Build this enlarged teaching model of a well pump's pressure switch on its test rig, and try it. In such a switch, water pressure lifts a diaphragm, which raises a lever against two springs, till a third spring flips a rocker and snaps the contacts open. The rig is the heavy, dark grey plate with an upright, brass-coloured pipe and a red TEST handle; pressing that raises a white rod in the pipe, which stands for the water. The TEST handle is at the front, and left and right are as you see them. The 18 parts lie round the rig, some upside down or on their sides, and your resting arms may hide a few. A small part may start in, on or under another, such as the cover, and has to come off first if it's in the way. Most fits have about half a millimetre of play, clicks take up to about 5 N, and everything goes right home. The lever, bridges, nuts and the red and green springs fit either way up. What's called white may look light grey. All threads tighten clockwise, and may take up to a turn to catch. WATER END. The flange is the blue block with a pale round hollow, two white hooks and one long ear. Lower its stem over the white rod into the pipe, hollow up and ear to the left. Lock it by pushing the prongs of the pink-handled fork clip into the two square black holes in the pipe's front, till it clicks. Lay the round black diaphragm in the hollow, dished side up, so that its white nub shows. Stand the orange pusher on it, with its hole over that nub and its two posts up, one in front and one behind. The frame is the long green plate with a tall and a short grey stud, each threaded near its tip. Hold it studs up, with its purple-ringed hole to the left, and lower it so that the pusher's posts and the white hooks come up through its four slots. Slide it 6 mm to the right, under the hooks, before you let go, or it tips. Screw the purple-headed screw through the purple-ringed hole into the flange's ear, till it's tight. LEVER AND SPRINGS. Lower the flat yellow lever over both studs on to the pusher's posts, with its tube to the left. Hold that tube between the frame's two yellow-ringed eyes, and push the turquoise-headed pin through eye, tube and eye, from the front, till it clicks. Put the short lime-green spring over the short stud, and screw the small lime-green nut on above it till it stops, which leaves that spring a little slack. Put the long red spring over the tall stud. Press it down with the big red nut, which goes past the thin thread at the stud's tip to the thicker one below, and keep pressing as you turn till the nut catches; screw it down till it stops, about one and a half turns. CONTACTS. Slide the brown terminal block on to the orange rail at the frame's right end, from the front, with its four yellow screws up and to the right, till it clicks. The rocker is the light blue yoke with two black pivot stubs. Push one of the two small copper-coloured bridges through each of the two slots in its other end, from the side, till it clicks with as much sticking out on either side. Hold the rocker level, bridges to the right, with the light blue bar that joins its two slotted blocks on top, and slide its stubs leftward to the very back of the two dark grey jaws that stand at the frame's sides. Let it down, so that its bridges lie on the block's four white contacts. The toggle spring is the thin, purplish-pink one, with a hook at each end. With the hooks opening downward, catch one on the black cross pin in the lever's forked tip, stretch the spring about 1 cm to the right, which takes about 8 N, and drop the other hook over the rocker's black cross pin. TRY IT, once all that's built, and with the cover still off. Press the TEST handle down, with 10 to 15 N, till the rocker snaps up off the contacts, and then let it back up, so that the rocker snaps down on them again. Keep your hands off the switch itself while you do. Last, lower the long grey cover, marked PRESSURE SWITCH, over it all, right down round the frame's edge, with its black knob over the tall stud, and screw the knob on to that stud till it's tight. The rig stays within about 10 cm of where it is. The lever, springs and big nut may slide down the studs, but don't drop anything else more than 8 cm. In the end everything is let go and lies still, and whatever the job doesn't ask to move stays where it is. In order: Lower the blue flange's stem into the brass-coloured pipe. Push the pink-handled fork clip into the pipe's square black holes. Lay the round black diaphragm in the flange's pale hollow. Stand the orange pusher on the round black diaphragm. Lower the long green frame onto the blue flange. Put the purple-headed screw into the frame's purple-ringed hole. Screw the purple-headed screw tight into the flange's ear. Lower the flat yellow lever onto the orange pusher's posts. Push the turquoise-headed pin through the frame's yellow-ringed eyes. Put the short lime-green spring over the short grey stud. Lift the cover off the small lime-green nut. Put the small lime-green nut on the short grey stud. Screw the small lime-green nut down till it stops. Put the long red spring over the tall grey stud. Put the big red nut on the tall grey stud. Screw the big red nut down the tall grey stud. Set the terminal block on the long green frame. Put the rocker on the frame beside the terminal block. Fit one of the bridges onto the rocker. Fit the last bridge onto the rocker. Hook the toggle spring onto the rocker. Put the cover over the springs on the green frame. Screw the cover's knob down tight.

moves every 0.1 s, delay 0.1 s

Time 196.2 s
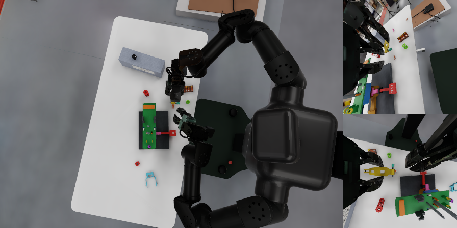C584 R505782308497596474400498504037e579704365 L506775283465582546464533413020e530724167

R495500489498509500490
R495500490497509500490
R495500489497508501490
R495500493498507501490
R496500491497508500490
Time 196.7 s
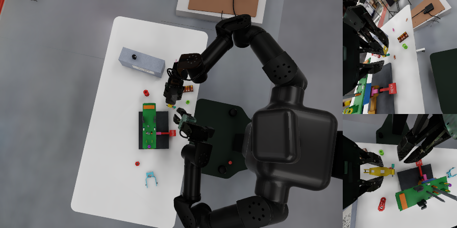C584 R502783303491595471403498524037e577709362 L506775283465582546464533413020e530724167

R495501492497511500490
R496502491497511501490
R498500494498506501490
R500499496
R498498498
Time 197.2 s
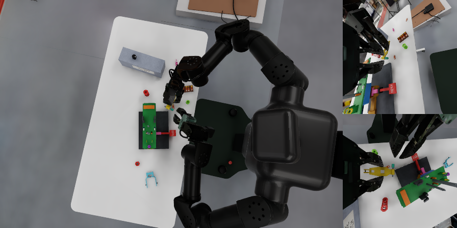C584 R501785301487594469408499538037e577713359 L506775283465582546464533413020e530724167

R499498497
R499498498
R499498498
R499498498
R499499499
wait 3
L495507502501501499505
L492512504501502499505
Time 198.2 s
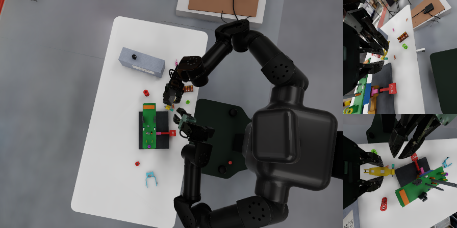C584 R501784300486594469408499538037e577713359 L506775284465581547464534413021e530724167

L491511501500501499500
L494508503
L495508504
L496507504
L496507503
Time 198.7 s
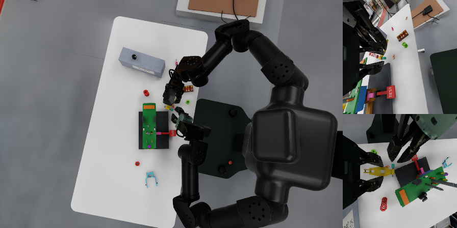C584 R501784300486594469407499538037e577713359 L504780285467582548463535414025e530724168

L497504503
L497504502
L497505503
L496506503
L497504502
